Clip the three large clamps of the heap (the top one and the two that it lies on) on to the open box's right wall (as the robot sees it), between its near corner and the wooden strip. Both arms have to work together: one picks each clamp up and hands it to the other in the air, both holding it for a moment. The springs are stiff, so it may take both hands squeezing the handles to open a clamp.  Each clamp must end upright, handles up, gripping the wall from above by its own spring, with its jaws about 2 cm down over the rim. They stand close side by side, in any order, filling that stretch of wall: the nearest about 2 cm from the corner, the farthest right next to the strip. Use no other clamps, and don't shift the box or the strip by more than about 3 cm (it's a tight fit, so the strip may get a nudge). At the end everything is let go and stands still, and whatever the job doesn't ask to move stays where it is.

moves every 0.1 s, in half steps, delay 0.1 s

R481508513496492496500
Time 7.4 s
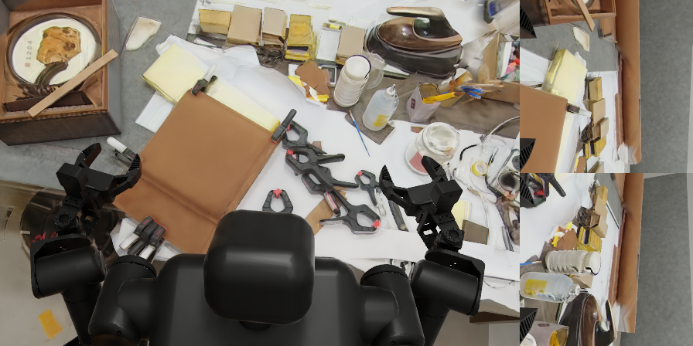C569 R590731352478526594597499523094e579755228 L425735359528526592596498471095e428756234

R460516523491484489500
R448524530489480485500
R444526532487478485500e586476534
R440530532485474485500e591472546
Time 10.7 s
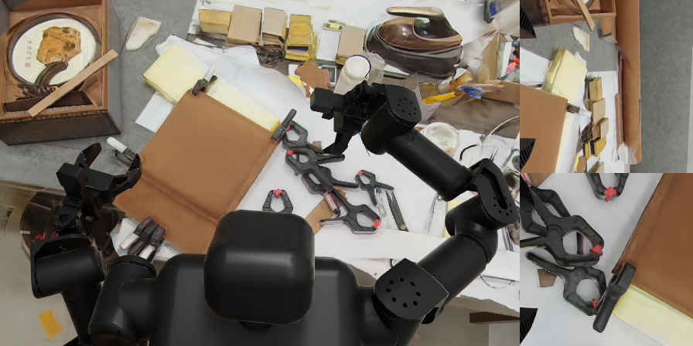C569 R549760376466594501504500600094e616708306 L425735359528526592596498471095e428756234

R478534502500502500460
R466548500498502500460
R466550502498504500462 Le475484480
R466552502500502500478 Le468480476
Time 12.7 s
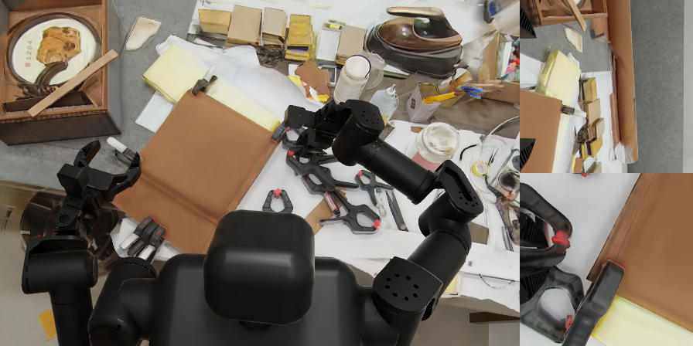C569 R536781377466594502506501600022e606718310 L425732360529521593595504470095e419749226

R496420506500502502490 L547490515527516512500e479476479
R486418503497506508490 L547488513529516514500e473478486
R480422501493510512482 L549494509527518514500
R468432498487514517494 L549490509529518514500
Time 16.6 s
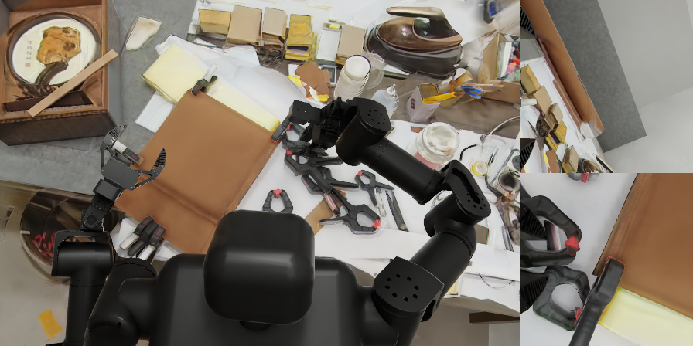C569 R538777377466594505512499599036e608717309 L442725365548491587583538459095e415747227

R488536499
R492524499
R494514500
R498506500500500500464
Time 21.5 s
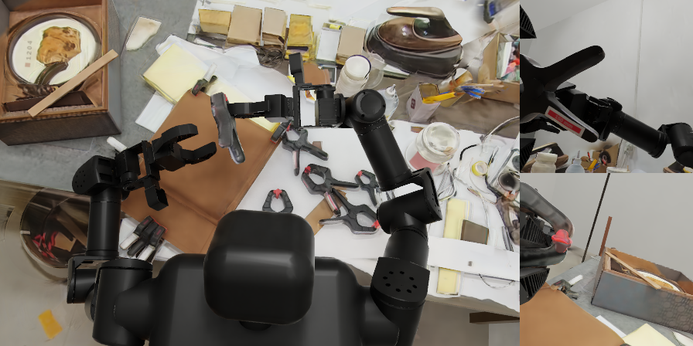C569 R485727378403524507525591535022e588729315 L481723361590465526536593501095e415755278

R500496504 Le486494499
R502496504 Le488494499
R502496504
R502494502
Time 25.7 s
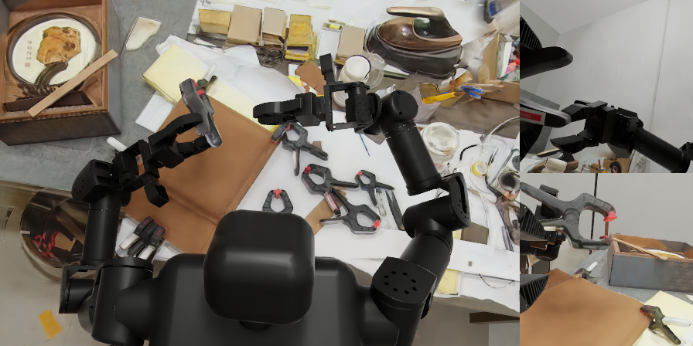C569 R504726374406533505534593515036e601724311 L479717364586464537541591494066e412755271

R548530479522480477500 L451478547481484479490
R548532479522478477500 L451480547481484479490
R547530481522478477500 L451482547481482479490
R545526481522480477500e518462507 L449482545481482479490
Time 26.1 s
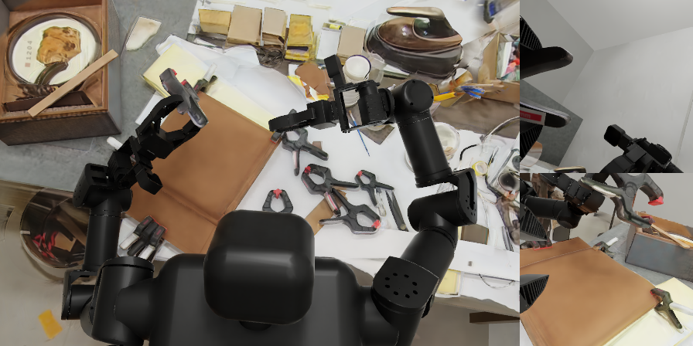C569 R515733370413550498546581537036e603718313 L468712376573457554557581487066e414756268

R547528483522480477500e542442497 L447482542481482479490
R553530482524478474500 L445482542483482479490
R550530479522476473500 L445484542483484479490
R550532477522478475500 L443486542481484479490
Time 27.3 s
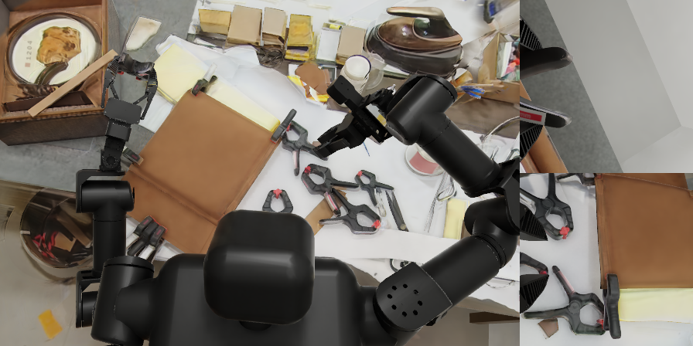C569 R546749364448586501544526586036e621696303 L434708403524466591592539490066e420759267

R555532488520480475500 L440492534482482477490
R553536492520480477500 L438494534482482477490e496494534
R545554491513484481500 L438494532482480477490e491492537
R531564490509488485500 L438496532481480479490
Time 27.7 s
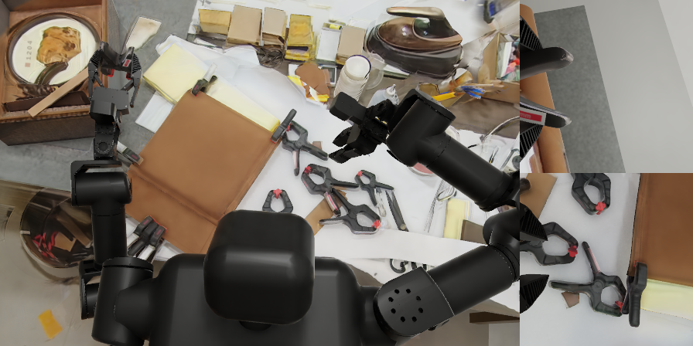C569 R557755364462592509534505594036e626692296 L421710411506479598598521498066e422759273

R519568489503494492500 L440496530482480477490
R511566491500498496500 L440496530482480475490
R507544492 L465490516491490485490e494488534
R505520492 L469494512497494492490e485488519
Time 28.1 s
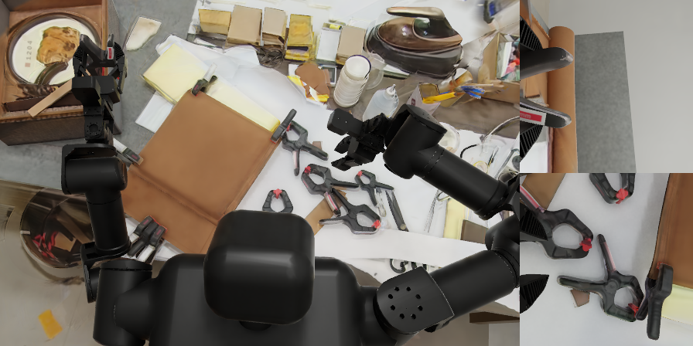C569 R560766363467594511530499596036e627695294 L410711416491493599599506509066e423757282

R504506496 L461512513493492491490
R504504496 L461514515493492491490
R504504498 L473502510496494494490
R502506498 L478506506
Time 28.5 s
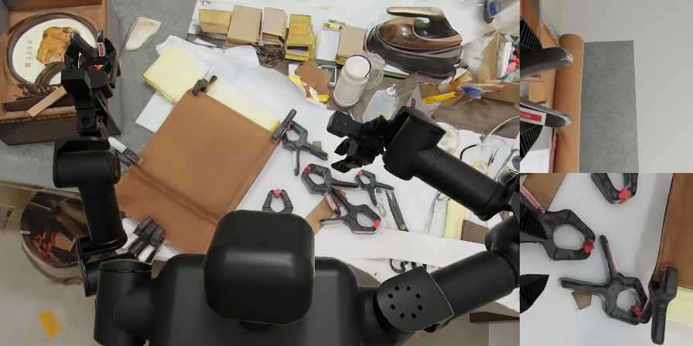C569 R560767363467594511530499596036e628695294 L404713419486498599599502514066e422756286

R502504498 L482508505e484494497
R502504496 L482508505e480494495
L484510503498498500490
L488508503
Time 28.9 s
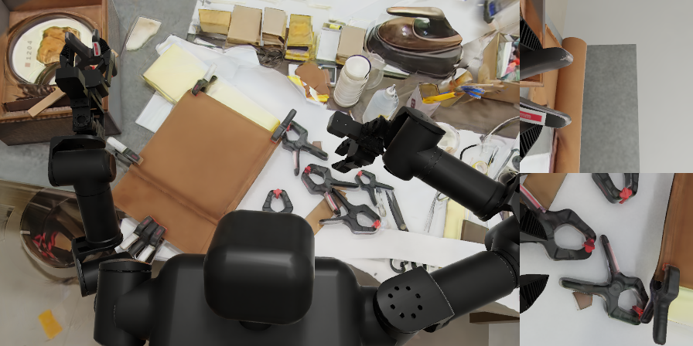C569 R560768363467594511530499595036e628695294 L401714420485499599599500515066e420755286

L488506503
L486504503
L486504503
L490502501
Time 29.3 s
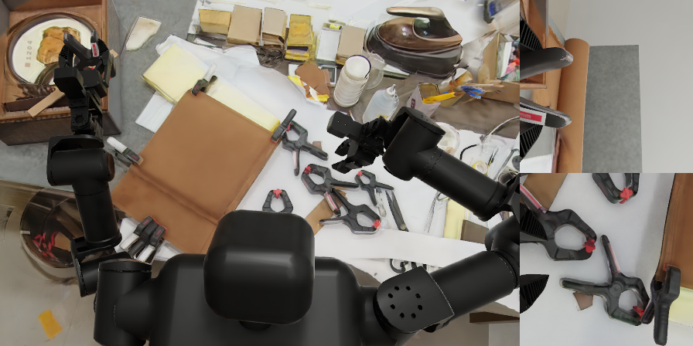C569 R560768363467594511530500595036e628695294 L399716421485500599599500515066e419755286

L494500500
L496498500
L496498500
L496498500
hold
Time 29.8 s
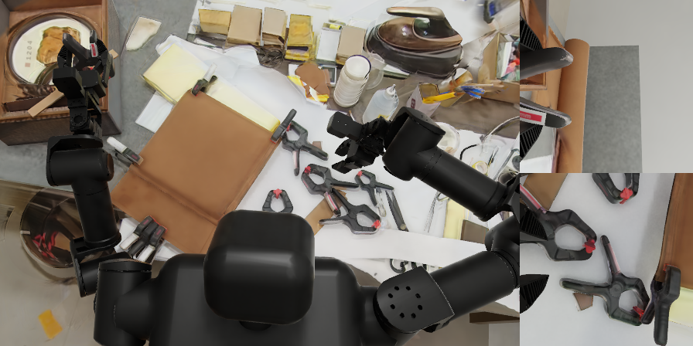C569 R560768363467594511530500595036e628695294 L398717421485500599599500515066e419755286

hold
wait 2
R488522503 L502510498504500498490
R476544504500502500500 L506520496506498496490
R468560502 L506538498
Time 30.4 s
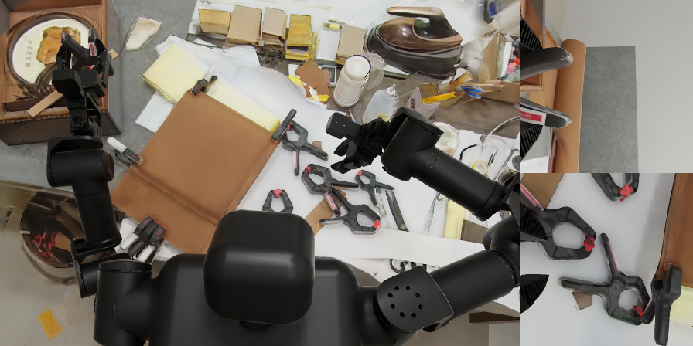C569 R559770363467594511530499595036e627697295 L398717420484497599599499516066e420755285

R468564502498502500500 L506540502
R470564502 L504540504
R472562502 L506540506e489500485
R480552505 L503528516e484494499
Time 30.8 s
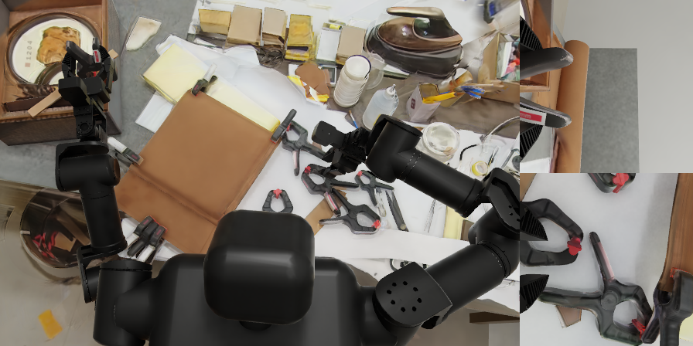C569 R553783364468594511532500595036e623703299 L398723421483497599599498516066e422757282

R483546507 L500516526
R492528505e490526501 L502504526500502500505
R496514502e496518498 L501500520
R496502504502502502464 L501502516500500500509
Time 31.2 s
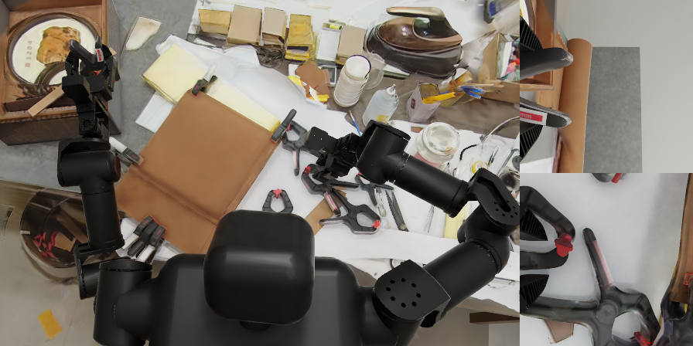C569 R550791364468594511531500595036e620707301 L398727424484497599599498516066e420756283

R496498504502502502464 L501504514
R498498502500500500474 L503502510500500500514
R500500500500500500479 L503502508
R494488506500500500479 L504500504500502500519
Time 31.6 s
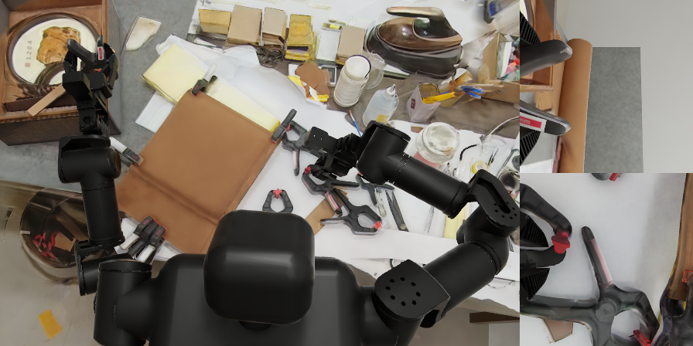C569 R550791365467594511532500595022e620708301 L397727427484497599599499516079e420755285

R489474513500500500479 L506500502500502498511e488496497
R487450513 L508502476500500498508
R491434513 L511508451
R491426511 L521506435502502504500
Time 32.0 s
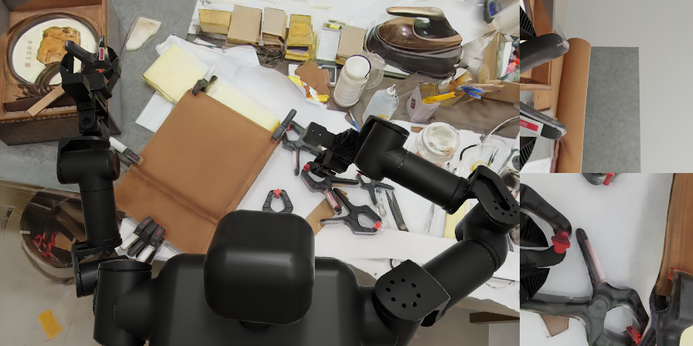C569 R548785365468594510532501595022e619707302 L398726424484496599599498516093e418755283

R493422510 L525502432504504506500
R487422509500502504490 L542494445511512513500
R481424511497504508490 L555486460519516521500
R467430510493508516490 L564488468520518525500
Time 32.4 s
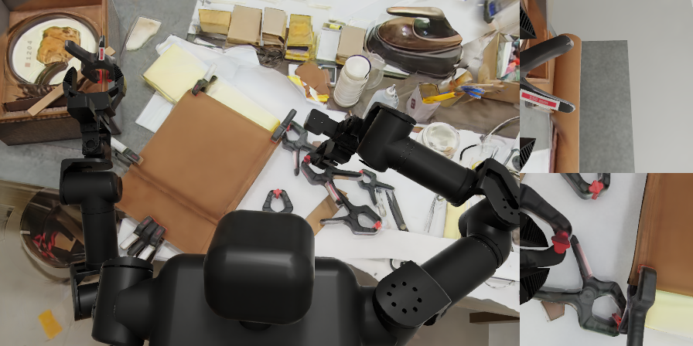C569 R547771366466594509533503594022e619702304 L404724413490488599599505511094e418758271

R457434511489512521490 L570490471520520523500
R449446513484516525490 L568494471520520523500
R445456514482518527490 L568496471520520525500
R443460514482518529490 L566498471518520525500
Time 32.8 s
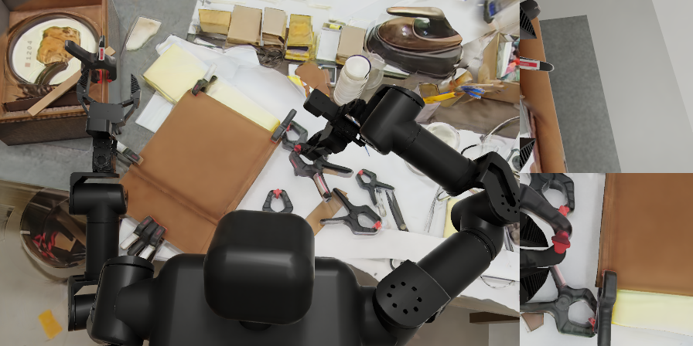C569 R537760367453588503540518590022e616702308 L418719406507471595597522499094e416757264

R445458514482518531490 L564496468518518523500
R445456514480518531490 L564496466518518523500
R447456516480518529490e479504519 L566500467518520523500
R447454518480518529490e483496517 L563502464520518523500
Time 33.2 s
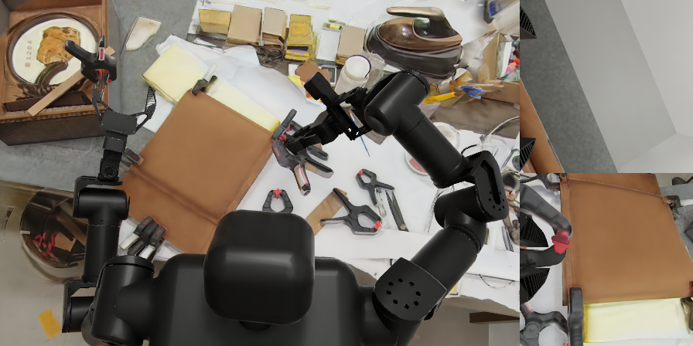C569 R525752369436576498544540580022e610707312 L431717399526460588591540491094e414756262

R452454523480520529490 L563502464521518521500
R448454520480518529490 L563500464519518521500
R450452521480518531490 L563500464518518523500
R450450523480518531490e489502507 L561502460520518523500
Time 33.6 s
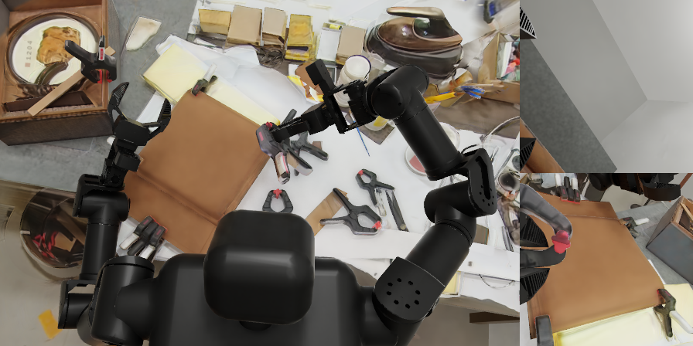C569 R515743372421561497544560567022e607708315 L444716391545453576581557487094e412755264

R454452525480520529490e494498506 L561504460521518521500
R458456525480518527490 L559506460519518521500
R456454523480518529490 L559506460520518523500
R452456523480518529490 L557508458520516523500e502500522
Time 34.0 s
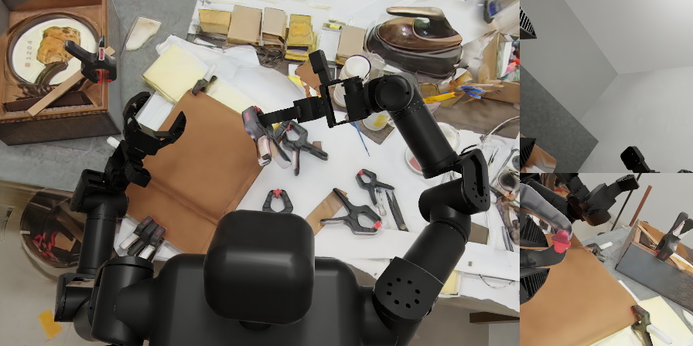C569 R505733376410543500537577551022e604710316 L457717381562452562568572487094e411754267

R452454525480518529490 L557508458521516521500e504500522
R443470514484514523490 L555510458521518521500
R435486506489510517490 L553510458521518521500
R456494497493504510490 L530506476511510513500
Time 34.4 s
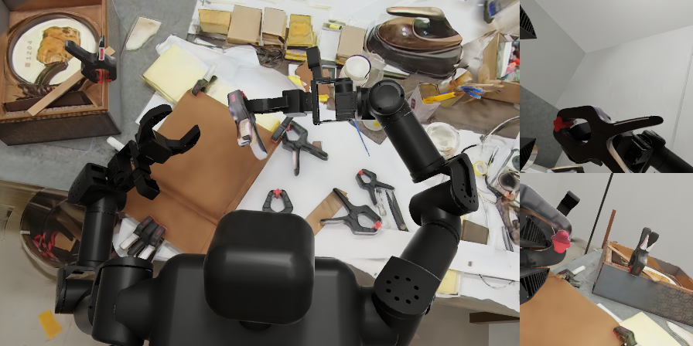C569 R494726380404527507528589537022e601715316 L469719372577455546554584492094e410754271

R468500494 L525506480509508511500
R470504496500502504490 L532510474511510513500
R465506490 L532508474513510511500
R476506492 L519504483510508507500
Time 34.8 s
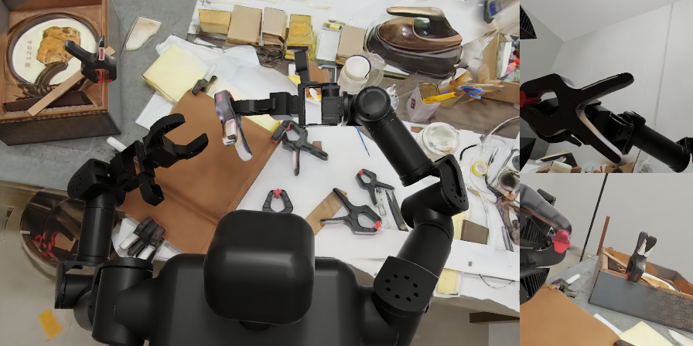C569 R487726379403524508525590535022e598719316 L475721366584460536545589496094e410753274

R488500497 L515502487506506506500
R496498500 L515504487506506506500
L517504487506506506500
L513502491504504504500
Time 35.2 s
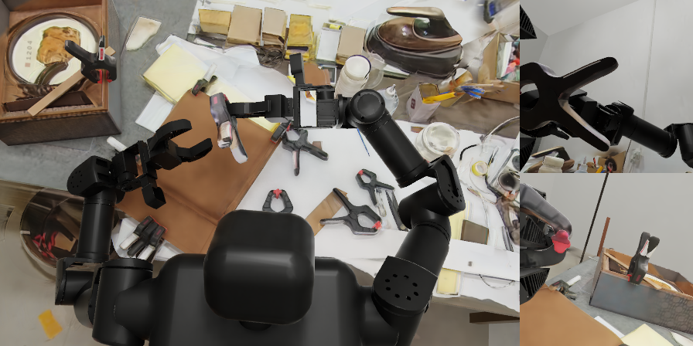C569 R485727378403523508524591535022e597720316 L478722363588463530540592498094e410753276

L511504493504502504500
L511502491504504504500
L511500491504504502500
L511500491504504502500
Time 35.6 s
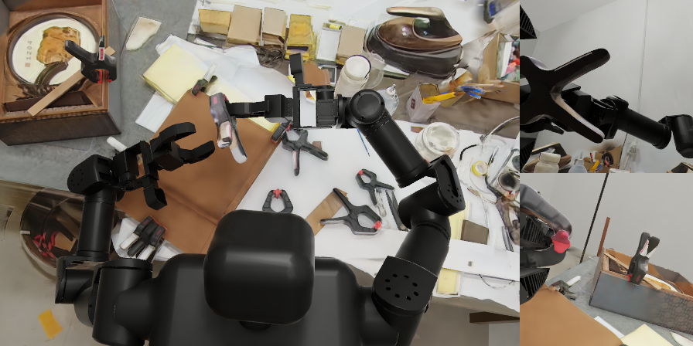C569 R485727378403523508524591535022e597720316 L480723361590465527537593500094e410753277

L508500495
L504498498
Le492496501
Le492496501
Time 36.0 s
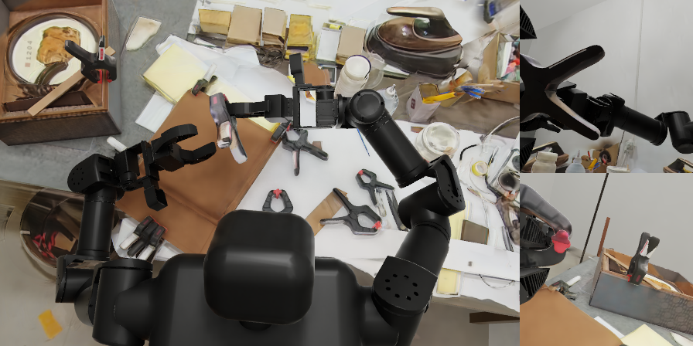C569 R485727378403523508524591535022e597720316 L481723360590465526536593501094e410752277

hold
hold
hold
hold
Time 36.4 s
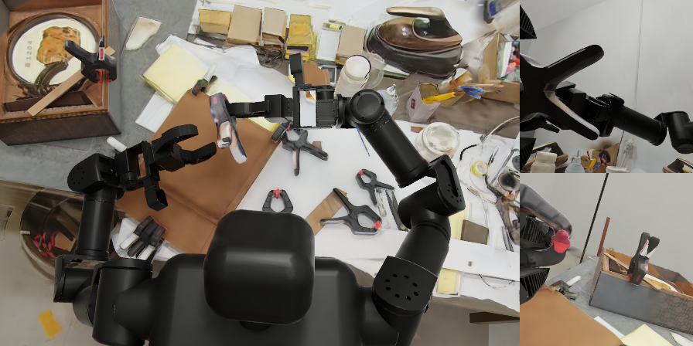C569 R485727378403523508524591535022e597720316 L481723360590465525536593501094e409752277

hold
hold
hold
L483494519492494493500
L465486536485486485500
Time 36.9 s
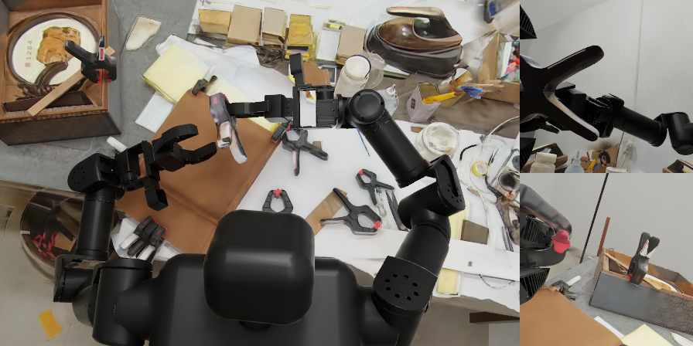C569 R485727378403523508524591535022e597720316 L481722361590464526537593500094e409752277

L455488545481484481500
L451488545479482479500
L447490548477482478500
L447490544479482479500
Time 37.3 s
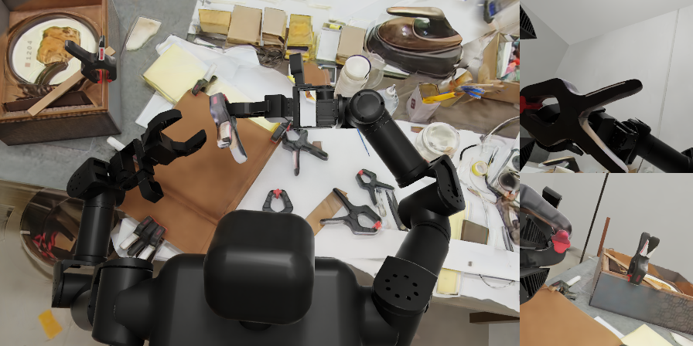C569 R485727378403523508524591535022e597720316 L471719370580457542550586493094e409752273

L447492544479482479500
L447492544479484479500
L445494544479484479500
L443494542479482479500
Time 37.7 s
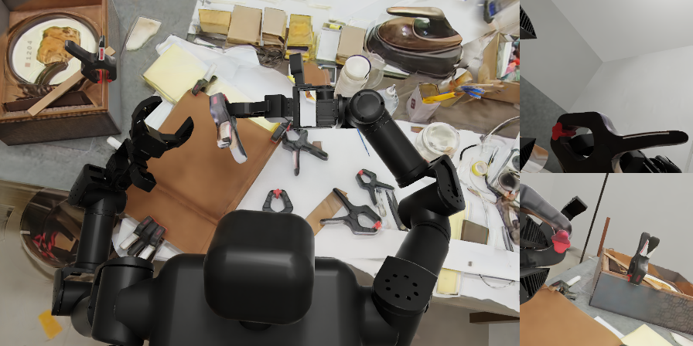C569 R485727378403523508524591535022e597720316 L460717380566453558564576488094e409753269

L443498540479482479500
L443498540479482479500
L441500540479482479500
L441500538481484479500
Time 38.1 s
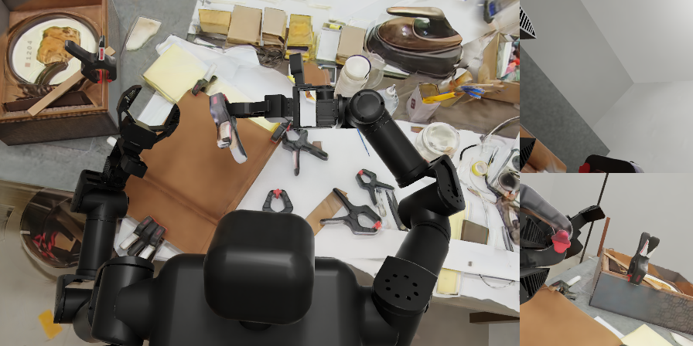C569 R485727378403523508524591535022e597720316 L449716389550454573577562486094e411754266

L439502538481482479500
L439502538479482479500
L439504536479482479500
L437504536479482479500
